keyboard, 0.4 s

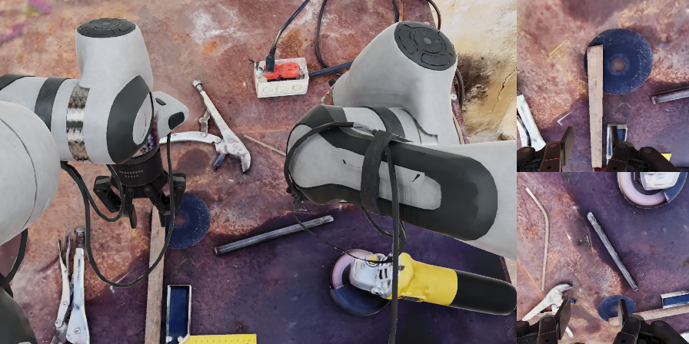R 60 779 404, -30 95 7, -23 0 -97, 56. L -177 853 358, 1 95 -30, 100 0 4, 44. Camera 968, 0 89 46, 100 0 0

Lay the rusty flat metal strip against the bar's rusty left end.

-
